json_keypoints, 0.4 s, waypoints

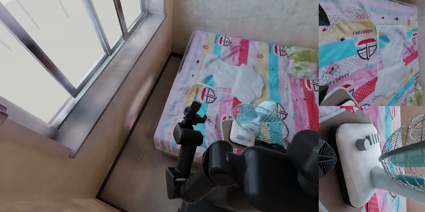R 381 -163 34, 32 87 -38, 94 -34 0, 0. L 367 330 278, 77 -24 -59, -27 -96 4, 94. Camera -152 385 1164, 47 20 -86, 32 -95 -4
{"right": {"points": [343.0, -267.3, 79.1, 371.8, -159.5, 34.0, 390.6, -166.3, 34.0]}, "left": {"points": [274.5, 358.6, 349.1, 351.7, 274.9, 280.5, 382.6, 384.9, 276.3]}}

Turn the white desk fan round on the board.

{"right": {"points": [325.8, -243.7, 77.9, 356.5, -136.3, 32.9, 375.2, -143.4, 33.0]}}
